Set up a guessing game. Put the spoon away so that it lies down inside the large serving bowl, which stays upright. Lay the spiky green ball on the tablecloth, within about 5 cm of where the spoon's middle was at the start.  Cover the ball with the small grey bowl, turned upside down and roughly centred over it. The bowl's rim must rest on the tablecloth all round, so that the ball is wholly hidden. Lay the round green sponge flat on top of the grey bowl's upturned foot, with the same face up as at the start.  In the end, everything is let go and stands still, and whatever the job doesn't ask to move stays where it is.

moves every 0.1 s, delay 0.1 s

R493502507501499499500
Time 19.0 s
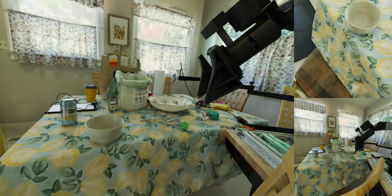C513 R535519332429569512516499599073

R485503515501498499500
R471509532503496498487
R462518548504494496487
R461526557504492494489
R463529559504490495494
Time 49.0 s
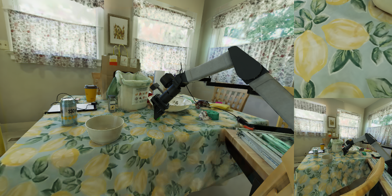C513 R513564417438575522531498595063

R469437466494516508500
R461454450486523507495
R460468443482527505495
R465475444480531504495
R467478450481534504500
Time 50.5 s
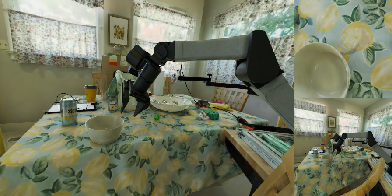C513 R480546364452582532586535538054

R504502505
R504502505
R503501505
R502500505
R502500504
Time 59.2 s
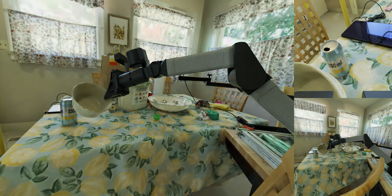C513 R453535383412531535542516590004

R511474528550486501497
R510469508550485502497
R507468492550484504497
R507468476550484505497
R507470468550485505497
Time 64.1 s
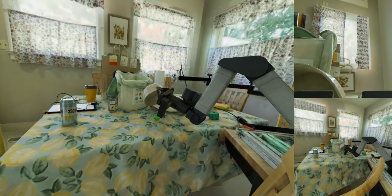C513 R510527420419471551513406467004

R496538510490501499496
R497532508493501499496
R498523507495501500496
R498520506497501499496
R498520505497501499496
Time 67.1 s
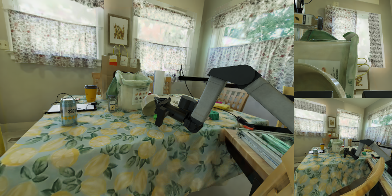C513 R509541422419478555509404475018

R503511490496499499500
R505516486493499498507
R507515484492499498500
R508512483491499498506
R509506483491500498500
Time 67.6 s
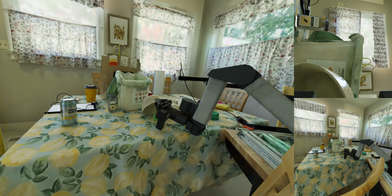C513 R510546417418483555506402479021

R509498487493500500505
R507475492499500506500
R502463495502500508500
R501460497503499509500
R501460498504499509500
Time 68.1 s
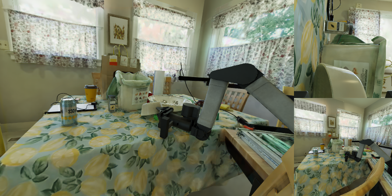C513 R513555414418495558499401490028

R500461498505499508500
R499460497505499508500
R499460497505499508500
R499462498505499508500
R499468498505499507500
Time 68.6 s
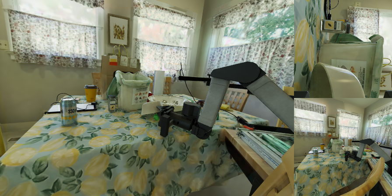C513 R513551414419492558502401489027

R499479498503499504500
R499493499
hold
R499503499
R499503499
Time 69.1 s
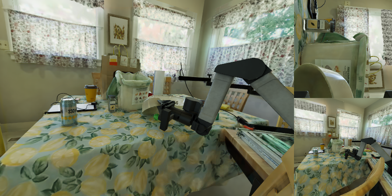C513 R513545414419487558506401486027

R499503499
R499503499
R499502499
R499502499
R499502499
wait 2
R500502499499500499500
R501502498497501499500
R503501496494503498511
R504497495492505498511
R506495496491507499521
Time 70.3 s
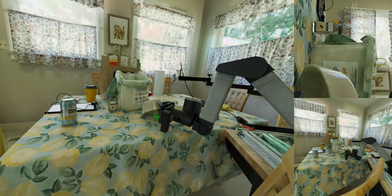C513 R513549412418496558500400493040

R507494498491508500514
R508498500491509500520
R509503501490510499511
R508508502490510499512
R508510503490511499500
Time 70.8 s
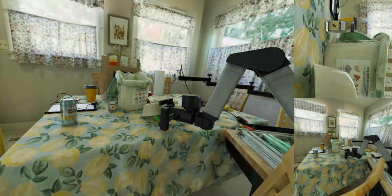C513 R514552409423510563493401507069

R507511504490511498505
R506509505490511499500
R503503507491509500500
R500496509492507501500
R502497504492505501500
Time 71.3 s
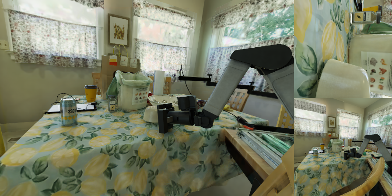C513 R516561408431529566483405525073

R504497498492504501500
R507496493493504502500
R509496489495503502500
R512496486496503502500
R513497486497503501500
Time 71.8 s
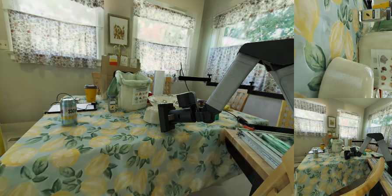C513 R519562404432536564482407534074

R514495487498503501500
R514497487499503501500
R513501490499504500500
R511503493499504500500
R508501498500504500500
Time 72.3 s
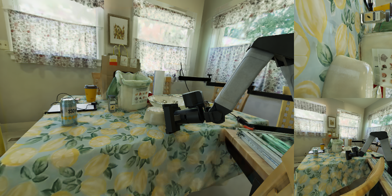C513 R523561398432537563482408535074

R506499501500503501500
R504499502501503501500
R504499502500503501500
R504500502
R504500502
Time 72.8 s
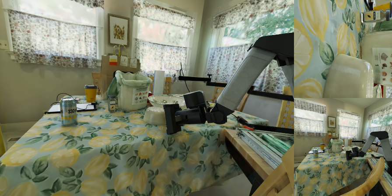C513 R523560398432537564483408535074

R503501502
R502501501
hold
hold
hold
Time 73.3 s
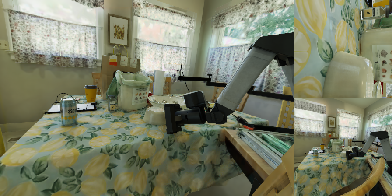C513 R524560398434537565484408536074

hold
R501498499
R502495499
R507486498498502501500
R512478497496504502500
R519481507489512508500
R524487517483520512500
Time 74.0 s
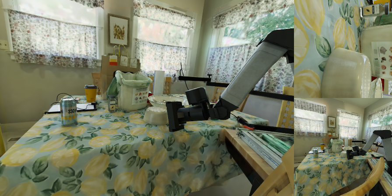C513 R529556397437541566487411544074

R526500524479526515495
R526500532479530519495
R523495533481532523495
R522494532481533524500
R523494529482534524500
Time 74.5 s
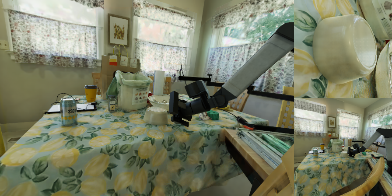C513 R541560404455553572517426565067

R523494527483535524500
R524494525485535523495
R524495523486536523495
R525495521488537523500
R526496520489538522500
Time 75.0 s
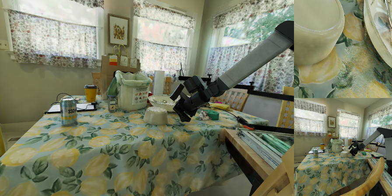C513 R553562411476563574560449562060

R528497517490538521500
R528498516491539520500
R529498515492540519495
R528497515493540519495
R528497515495541518494
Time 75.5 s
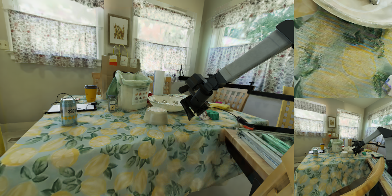C513 R569563413502573568593473526053

R528498514496541517500
R527496515498542517500
R527495516500542516500
R526493519502542515500
R526491520503542515500
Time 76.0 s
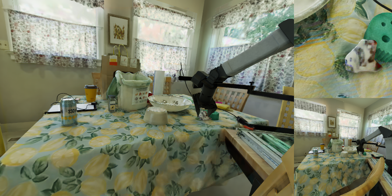C513 R582559415523578558596489476053

R526488523506542515500
R526484525508542514500
R526481527510542514500
R526480528511541513500
R522484526510534511500
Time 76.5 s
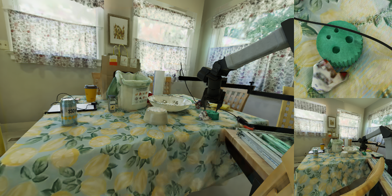C513 R593550421538579548572507431053

R517489522509527508500
R509497516505516505500
R505502512502509503500
R503505509500505501500
R503506508499503501500
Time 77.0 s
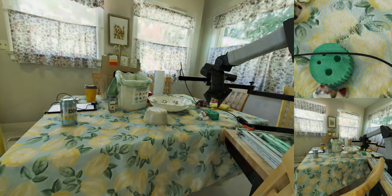C513 R595547423542578547559516421053

R503505508
R503505508
R502505506
R500503503
hold
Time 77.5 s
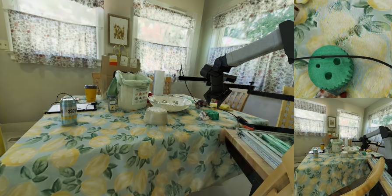C513 R596549425543578545558515420053

hold
hold
hold
hold
R502504503501500500500
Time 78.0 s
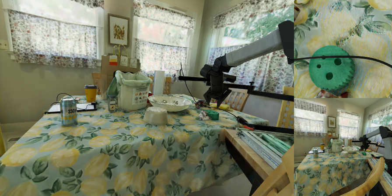C513 R596548426543578546557516420053

R505506507
R511513515503500501500
R516520519503500501500
R521526518501499500500
R523533511498497498500
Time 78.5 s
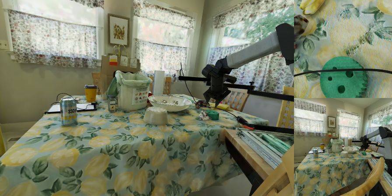C513 R601550437541574553553527420053

R519531505497496498500
R514526499496496497500
R507519494496496497500
R503515492496496498500
R501513490495497498500
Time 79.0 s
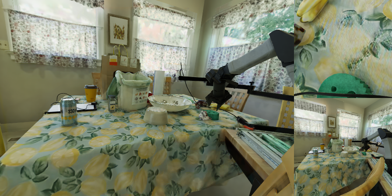C513 R605555440541574554555528421053

R501512491496498498500
R502512491496498498500
R502512491496498498500
R501510493497498498500
R501505496
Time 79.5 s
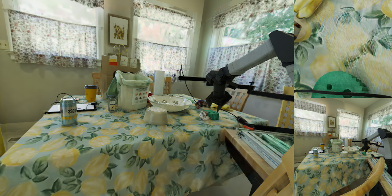C513 R605557438541575552556524421053

R500502498
hold
hold
hold
hold
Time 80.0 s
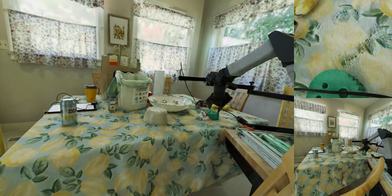C513 R606558437541575552557524421053

R499501500
R500503500499500500500
R500509499497501500500
R500514498496501499500
R500517498495501499500
R500516498496500499500
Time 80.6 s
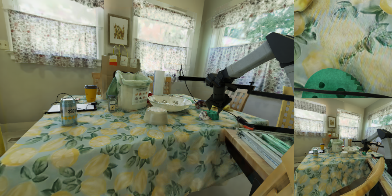C513 R606563436542577549557520420053

R500511499497500499500
R499508500
R499505500
R499503500
R499502500
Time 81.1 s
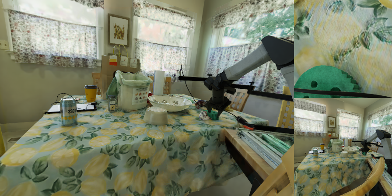C513 R606565436542577547557518420053

R499502500
R499502500
R499502500
R499502500
hold
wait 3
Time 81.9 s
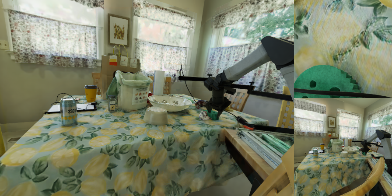C513 R606566436542578547557517420053

hold
R501499501500501500473
R501499501500501500473
R500499501500501500488
hold
R500498502
